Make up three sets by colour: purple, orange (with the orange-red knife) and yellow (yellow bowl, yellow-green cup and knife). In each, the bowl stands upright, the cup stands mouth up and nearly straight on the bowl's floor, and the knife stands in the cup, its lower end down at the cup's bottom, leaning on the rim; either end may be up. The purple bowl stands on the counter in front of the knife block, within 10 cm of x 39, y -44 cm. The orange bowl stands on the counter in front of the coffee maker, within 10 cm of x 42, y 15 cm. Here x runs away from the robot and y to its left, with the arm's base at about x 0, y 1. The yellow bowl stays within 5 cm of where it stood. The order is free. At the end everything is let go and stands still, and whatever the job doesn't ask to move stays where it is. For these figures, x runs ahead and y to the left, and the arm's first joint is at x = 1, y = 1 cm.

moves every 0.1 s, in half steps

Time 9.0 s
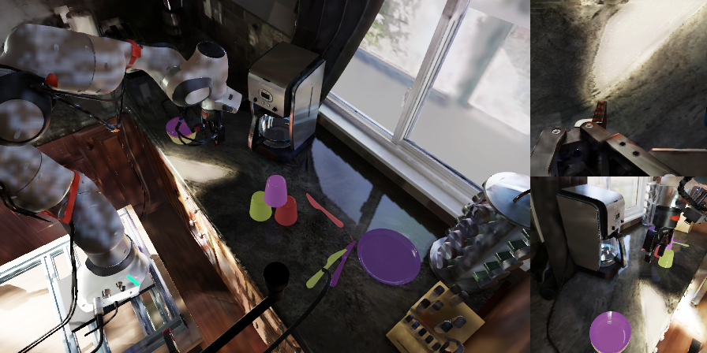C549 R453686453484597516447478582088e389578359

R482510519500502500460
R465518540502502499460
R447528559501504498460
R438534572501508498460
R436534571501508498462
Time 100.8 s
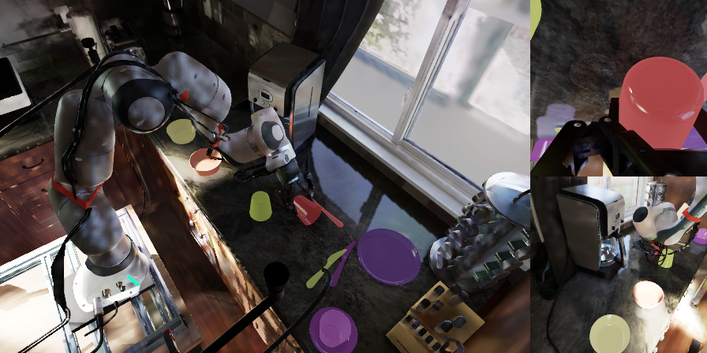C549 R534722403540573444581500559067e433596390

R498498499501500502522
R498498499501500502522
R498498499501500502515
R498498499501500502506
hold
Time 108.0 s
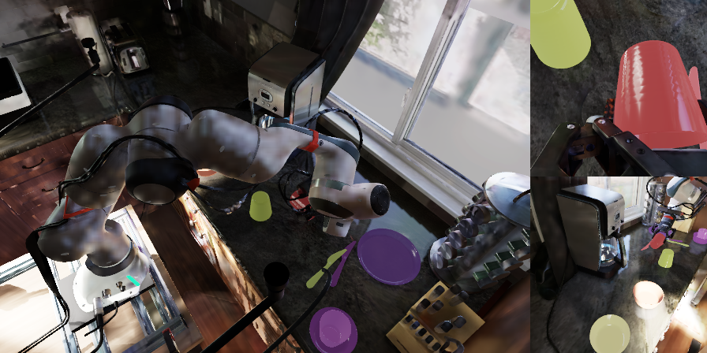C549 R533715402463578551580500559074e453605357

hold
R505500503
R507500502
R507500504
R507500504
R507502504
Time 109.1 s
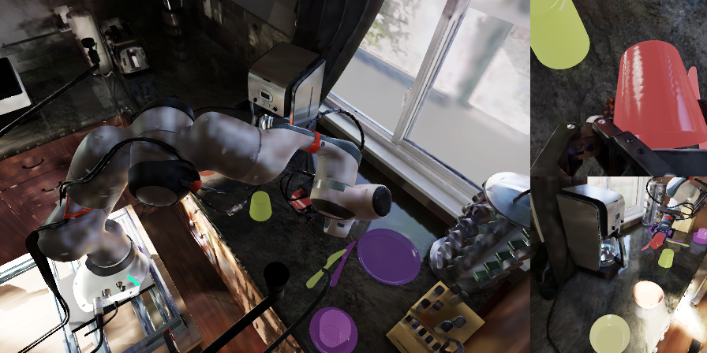C549 R534715402462577551581500559074e453606357

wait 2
R485490522490498494490
R471482549482496488490
R468482552479494485490
R453478556472492478490
R439476553467492476490
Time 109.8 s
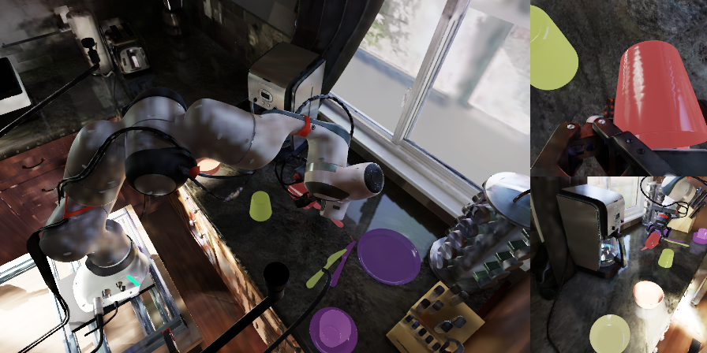C549 R532712412465581546579500561074e450602361

R431474551464490472490
R424474549463490470490
R418474544463490468490
R417474540465492468490
R414474533465492468490
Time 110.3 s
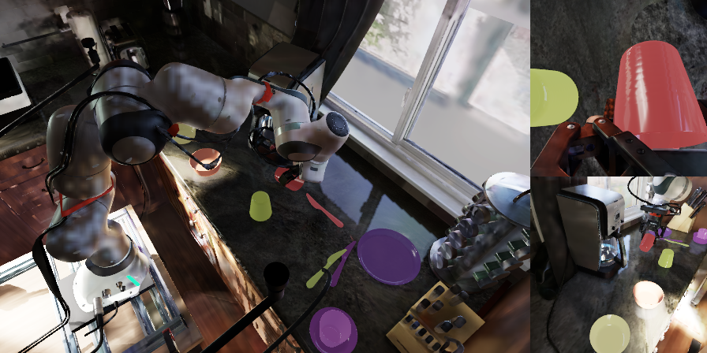C549 R521707426475593527576501565074e436592369

R411474530467490467490
R410474528469490467490
R433480511477492475490
R434480509479492475490
R434480509478492471490
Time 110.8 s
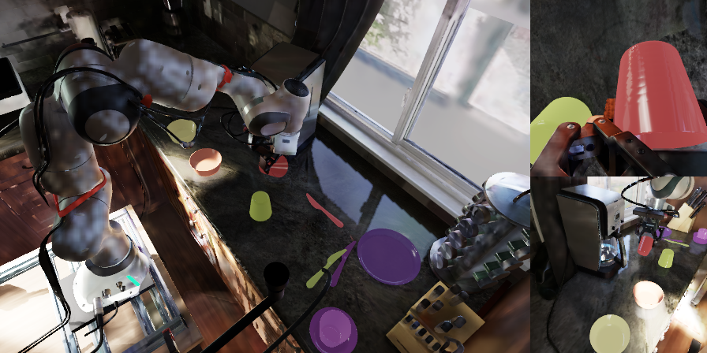C549 R507703435486598511573502569074e423586373

R424480516475492469490
R433482513481492474490
R427478515480492472490
R428476510480490470490
R421476512477490469490
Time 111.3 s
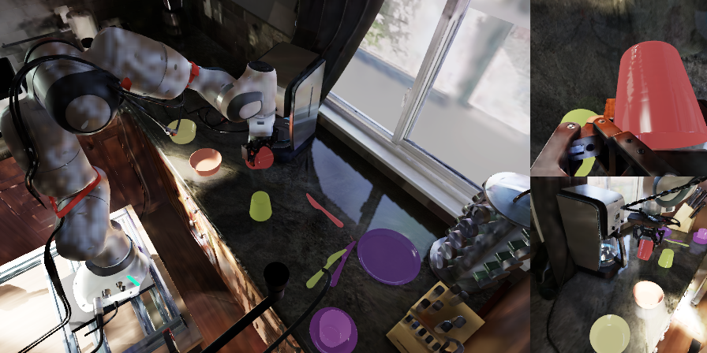C549 R495701440499600497570503571074e412582374

R432480509483490473490
R429478512484490471490
R426478511482488472490
R419478515479488468490
R432480509483490473490
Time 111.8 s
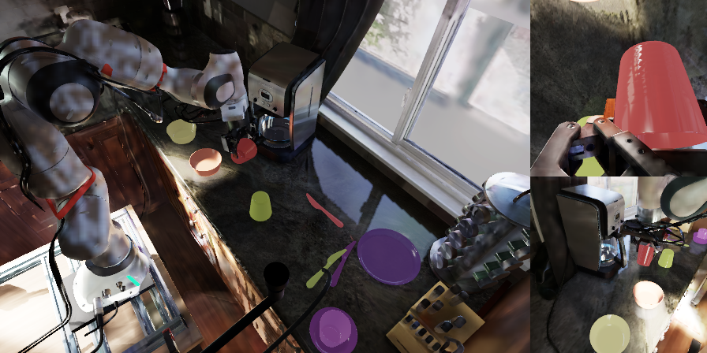C549 R481698447513598486567502574074e403580374

R430480508483490473490
R427478507480488472490
R420478511477488469490
R439482505483488475490
R436484508485488475490
